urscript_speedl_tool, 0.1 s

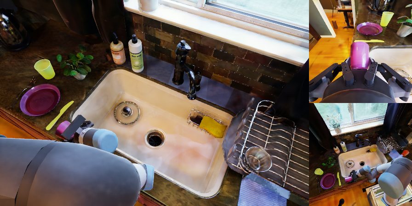R -353 766 339, -68 63 37, 48 0 88, 61. Camera 805, -1 84 54, 100 1 0

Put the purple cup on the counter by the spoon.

speedl(in_tool([-0.012, -0.002, -0.002, 0.00, 0.00, 0.00]), a=5)
rq_move(1)
